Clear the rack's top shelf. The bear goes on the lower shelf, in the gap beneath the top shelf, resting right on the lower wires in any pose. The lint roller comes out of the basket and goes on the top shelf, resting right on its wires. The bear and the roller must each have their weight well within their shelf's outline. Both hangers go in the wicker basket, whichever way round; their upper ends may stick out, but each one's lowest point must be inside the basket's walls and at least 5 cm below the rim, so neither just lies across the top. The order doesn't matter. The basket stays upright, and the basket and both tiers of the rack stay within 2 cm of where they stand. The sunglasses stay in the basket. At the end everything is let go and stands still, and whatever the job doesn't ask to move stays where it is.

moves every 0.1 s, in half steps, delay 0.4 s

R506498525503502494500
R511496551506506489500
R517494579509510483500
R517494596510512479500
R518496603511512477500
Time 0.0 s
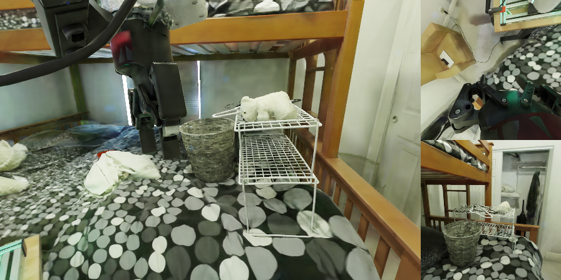C518 R482532313512597479448524582088e359453296

R518496603513512476500
R518498603514512477500
R518496603514514477500
R519496602514514477500
R519496602514514477500
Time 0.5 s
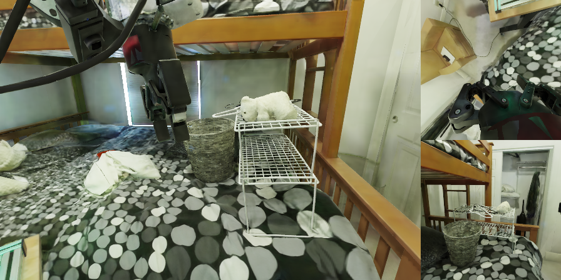C518 R485530326522596481455527585088e359452297

R519498602514514477500
R518498600514514477500
R519496599514514477500
R522496596514514477500
R525494593513514476500
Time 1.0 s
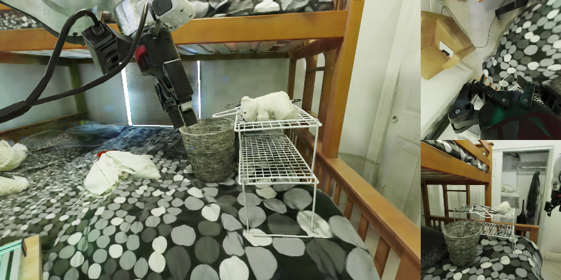C518 R489529343534593486465527590088e360452299

R529492592510514476500
R534488591509514475500
R535486592509514475500
R538486595509514475500
R536486596510514476500
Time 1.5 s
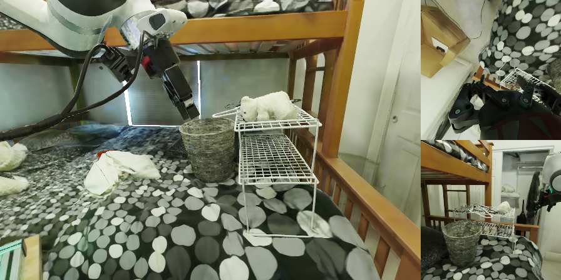C518 R491529364547588492477521595088e362450304

R538486598511512475500
R539486599511512475500
R541488601511512475500
R541488601511512477500
R545490602511512477500
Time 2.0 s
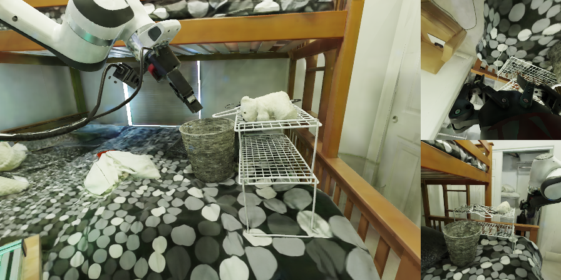C518 R494527379558581492486519597088e366449311

R548490602513512479500
R551490599513514479500
R553490599513514479500
R556492599513514479500
R559494596511512480500
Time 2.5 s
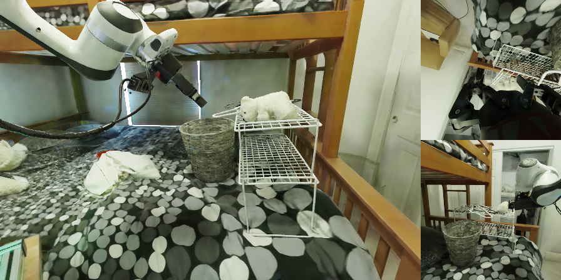C518 R498526398571570493497513599088e375449320

R549496572509510486500
R549498564509508489500
R548496557509508489500
R544494555509508489500
R535496550507506490500
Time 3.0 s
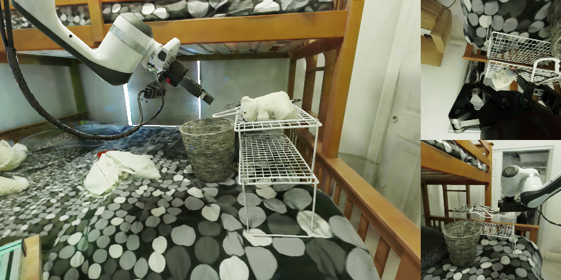C518 R505525414579560492505507600088e389449326

R530496544506506492500
R527496538504504493500
R524494533503504494500
R521494530503504494500
R521494527503504494500
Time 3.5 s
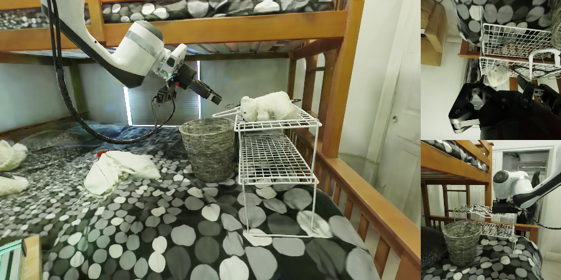C518 R511526422582556491509503600088e402451329

R521494527503504494500
R520494526501502493500
R515494521503502494500
R513494516
R510492510
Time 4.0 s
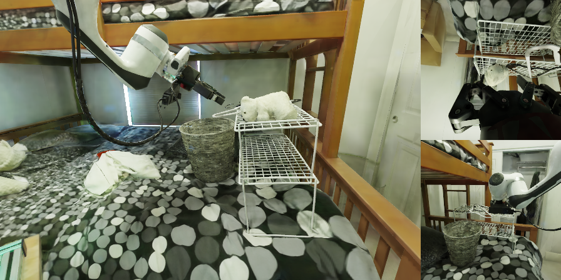C518 R514526426584554490511501599088e408454331

R508490509
R507490507
R506492506
R504496504
hold
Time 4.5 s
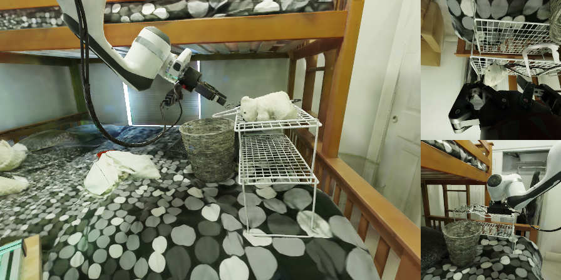C518 R516527428584553490512499599088e411455332

hold
hold
hold
hold
R521506490500500503500
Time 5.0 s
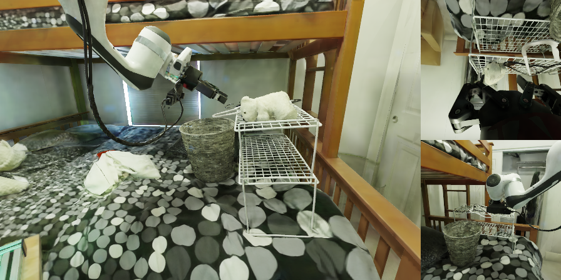C518 R517526429585552490512499599088e412455333

R542510480500500506500
R540510483500498506500
R545520489500496506500
R544524496500494506500
R542524500500494506500
R540524503500494506500
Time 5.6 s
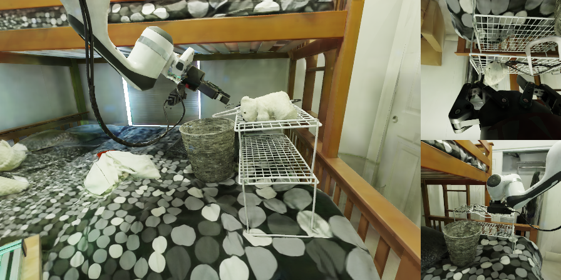C518 R519526428585552489514499599088e413456333

R534520506499494504500
R527516507499492504500
R518510507500492503500
R517508506500492503500
R517506506500494503500
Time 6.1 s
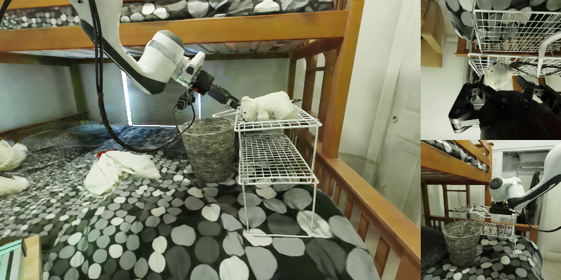C518 R527530425584553488515499599088e417458333

R516506504500494503500
R513506504500494503500
R513506504500494503500
R511504506500494503500
R510502507500494503500
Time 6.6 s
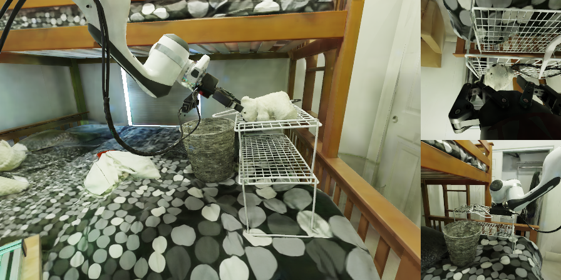C518 R530532425584553488515499599088e420459334

R508502506500494503500
R506502506500494503500
R506500506500492503460
R506500506499492501460
R504500504499494501460
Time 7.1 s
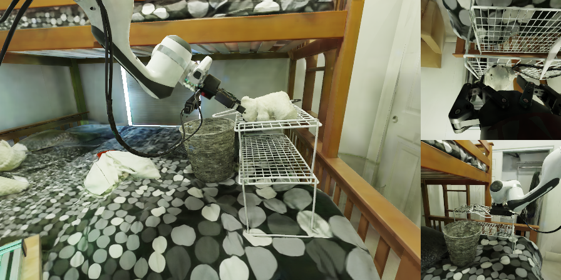C518 R531533425584554488515499599088e422460334

R504500501499494501460
R501500501499496501460
R501500501499498501460
R500500500500500500460
R499500499501500501460
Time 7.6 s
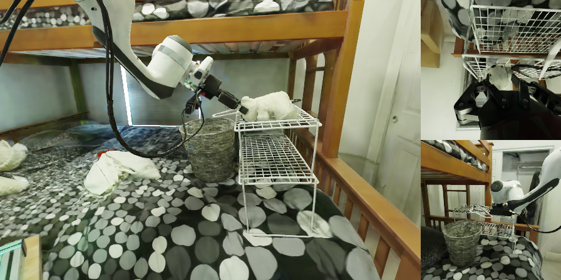C518 R532533425584554489513499599059e422460334

R499500499501500501460
R486464491
R473426482
R445420479
R421424477499502499490
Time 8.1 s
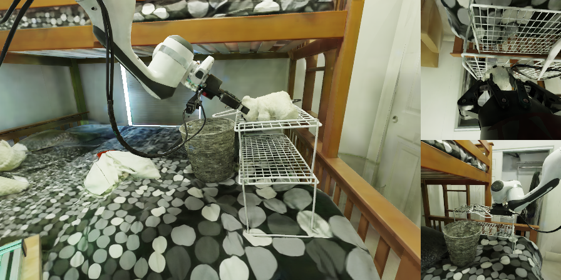C518 R532533426584554490512499599048e422460334

R400456481497502497490
R387490480496502496490
R384510480496504496490
R386518478499506496490
R387516477499508496490
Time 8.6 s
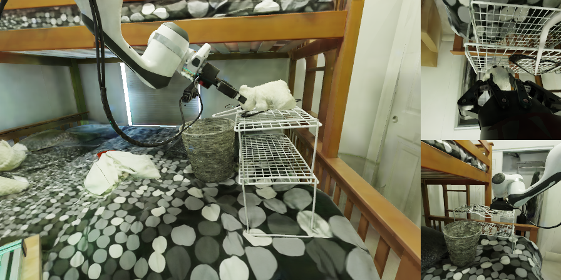C518 R528524426584554492510498599048e416457332

R390512474499510496490
R390508471499510493490
R391508473499510493490
R393508471499510493490
R393508471499510493490
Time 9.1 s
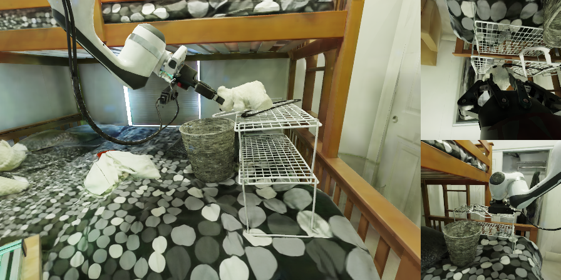C518 R510526429584554494507500600048e405453331

R395510471500510492490
R397512473500510492490
R404524471500510492490
R411534473500510494490
R431552473500508494490
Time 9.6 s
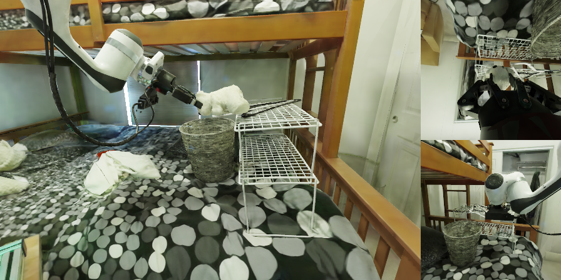C518 R492529430585552494506501600048e396451331

R449566474501508496490
R475578477501506496490
R496586484501504496490
R513590490503504497490
R523592494
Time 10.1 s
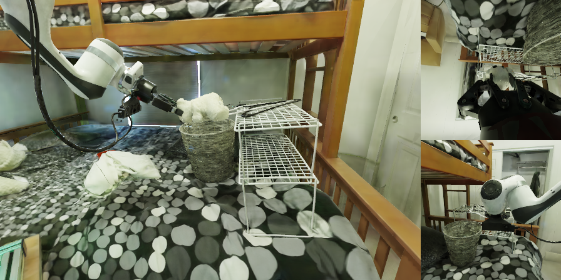C518 R477535431586551494506502600048e392450331

R533590496504504499490
R537588497503502500490
R547582499
R554574503
R565560509506502497490
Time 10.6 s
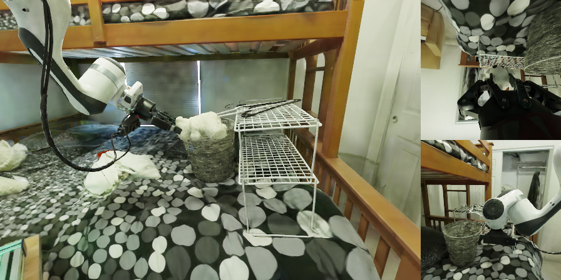C518 R475551430586551495505501600047e399452334

R576550512506504497490
R583534513506504497490
R589524513
R590518514
R592514510
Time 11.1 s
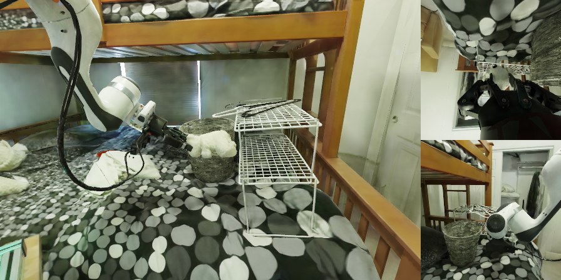C518 R486567429585553496504502600047e414458339

R595512507
R595510505
R596508500
R595506499499502499490
R596506497
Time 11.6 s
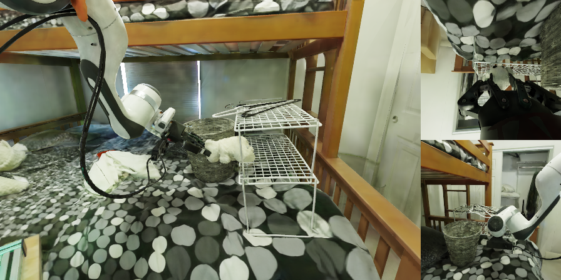C518 R500572429585552495506500600047e423464341

R592506499
R566504502
R558504502
R551504503
R549504504501500499490
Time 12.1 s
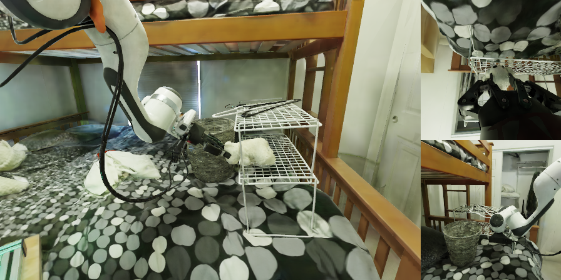C518 R520574427585552494507500600047e431469341

R545502503
R535508504
R525512506
R518516504
R516516504
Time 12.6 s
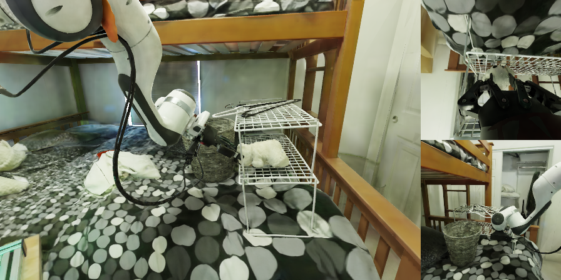C518 R530575426585552494507500600047e435473341

R514514506
R514512506
R514510506
R510504507
R507500507
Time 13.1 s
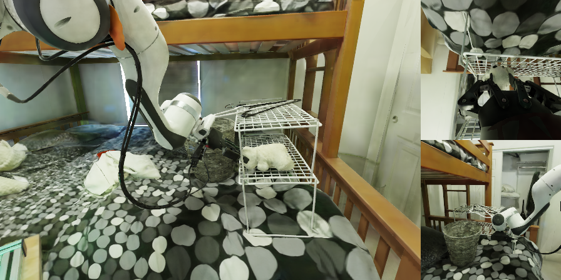C518 R534578426585553493507500600047e438476341

R506496509
R504494507
R504494507
R503496506
R501498504
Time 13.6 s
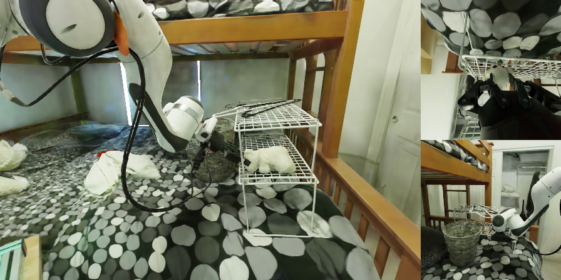C518 R535580425585553493507501600047e439478342

hold
hold
hold
hold
hold
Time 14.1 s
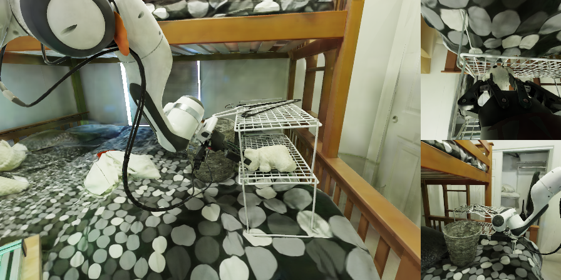C518 R536580426585552494507500600047e439478342

hold
hold
R499500499500502500535
R499500499500502500535
R497500500500502500535
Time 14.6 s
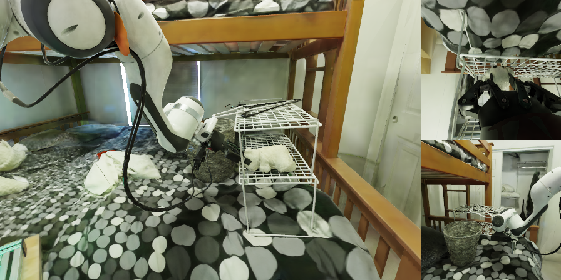C518 R536580426585552494507500600047e439478342

R497500500500502500527
R497500500500502500517
R497500497499502501507
R475494503
R450488510
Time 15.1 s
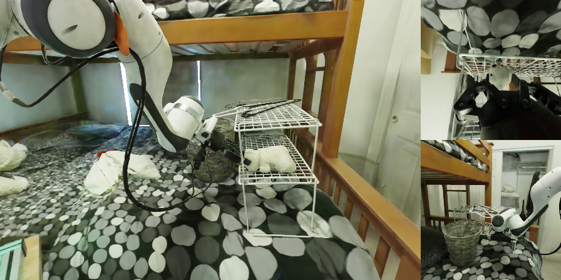C518 R536580427585552494507499600070e439478343

R426482514
R407476514499500501500
R397468510
R397462504497496503500
R398456503497492503495
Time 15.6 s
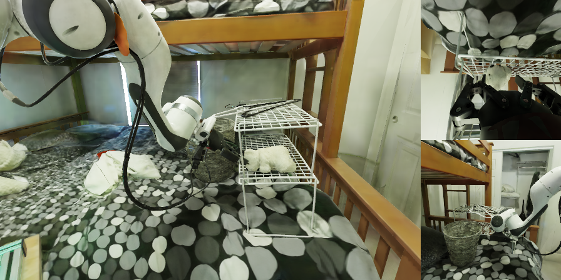C518 R534579429585552495507499600082e438477343

R404454503496488504495
R408452507496480507491
R411454512494474511494
R414452518493464513488
R418450520491460514493
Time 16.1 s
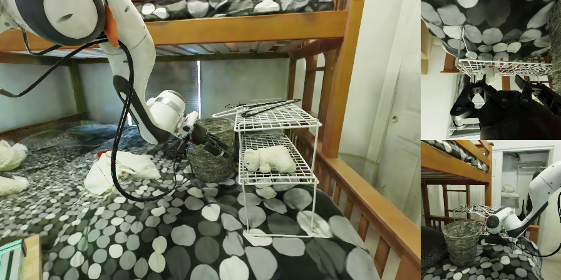C518 R519576436585552498503499600081e433474345

R421450522490456516487
R424452522490456516493
R426456528489458517489
R429460534487460518495
R433466544487464521491
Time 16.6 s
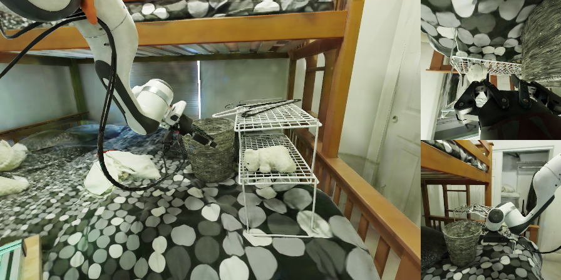C518 R504568446581557515483498599063e425466342

R440470554486468523500
R453474566487474524495
R462478578486480525500
R471492588486486528500
R481504595483490531500
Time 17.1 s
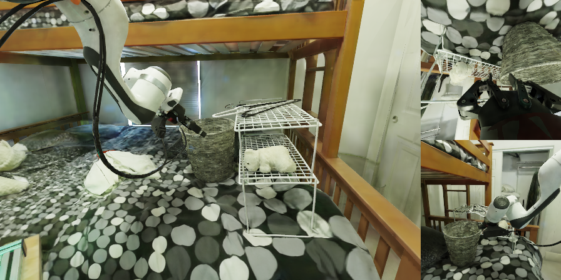C518 R492561455568567530460499592048e421462339

R486514599482494532500
R488518602483496534500
R493518578487496527500
R496518572490496524500
R497516562490498521500
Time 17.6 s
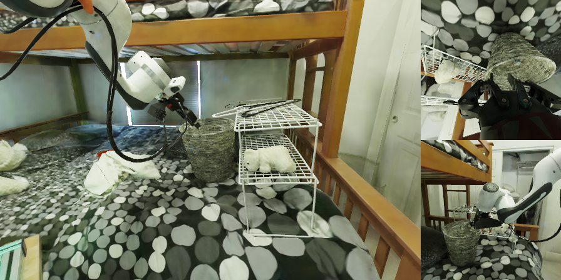C518 R486556467556577530452500588045e423464341

R498510558490498518500
R494506551491498517500
R494504545494496514500
R496504538496496513500
R497504531496496510500
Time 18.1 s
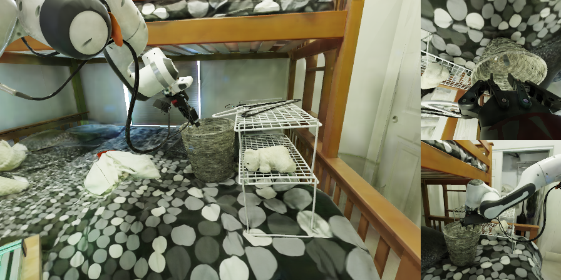C518 R485558480545586524452500588045e431476351

R497504525497498508500
R496504524496498507500
R496502524496498507500
R496500521496496507500
R499500516497496506500
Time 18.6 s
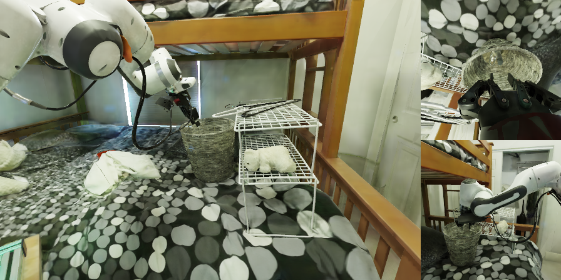C518 R484560488540589522453500588045e432484358

R500498508497498506500
hold
hold
R497496500
R497496500
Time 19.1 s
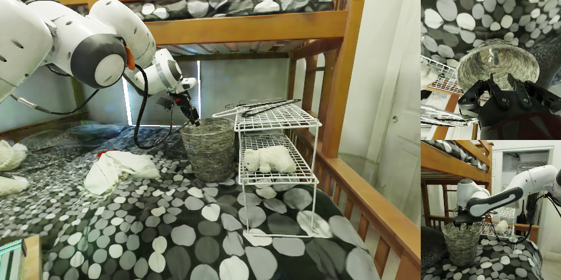C518 R484561492539590521453499588045e432487362

R497496500
hold
hold
hold
hold
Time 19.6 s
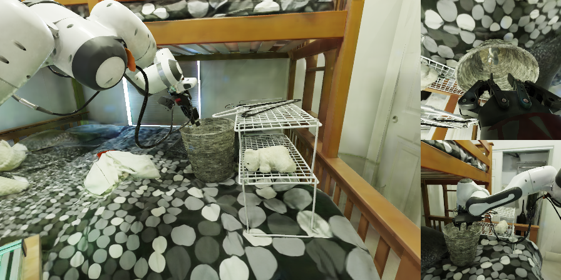C518 R484560492537590521452499588045e432488362

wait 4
R501522499
R503546497503498500500
R504568496
R503576497507498501500
R501562499506500500500
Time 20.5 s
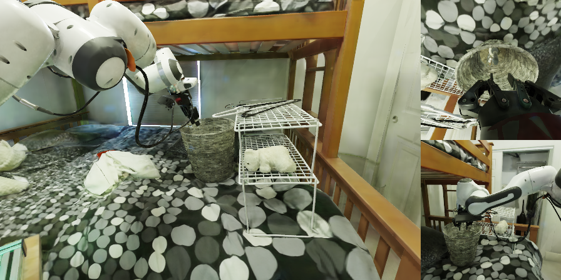C518 R484560492536591520452500588045e432489363

R500550497507500499500
R500538497507500499500
R500532497508502497500
R500528497507502496500
R501524496507502496500
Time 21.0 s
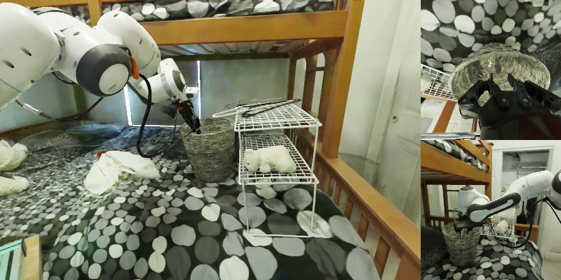C518 R485572492534592520451499587045e434492363

R500520497507502496500
R500518497507502496500
R500518497506500497500
R500514497506500497500
R500512497506500497500
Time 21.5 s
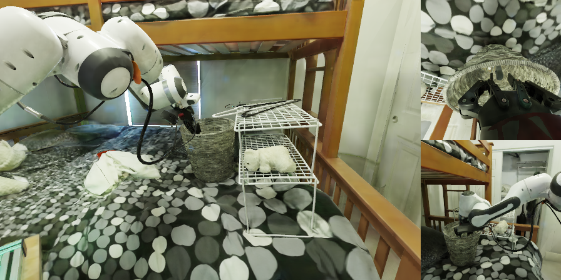C518 R485577491534592522451498587045e435493364

R500510497507500496500
R500508497506500494500
R500506497504502496500
R500506497504502496500
R500504497506502497460
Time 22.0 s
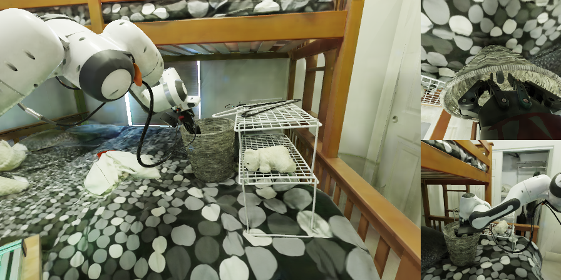C518 R485580491533592522451497587045e435494364

R500504497506502497460
R500504497506500497460
R499502496503500497469
R499498496501500499479
R496498496500500500482
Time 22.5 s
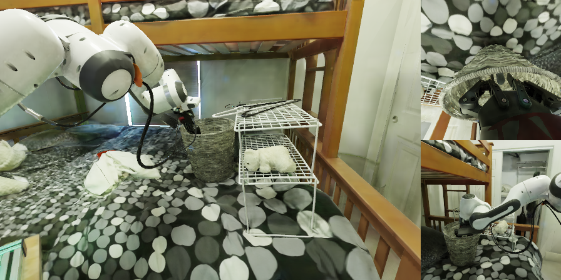C518 R485581491534591522451497587042e435494364

R494498494500500500482
R494498494500500500482
R496498496
R496498496
R497498497
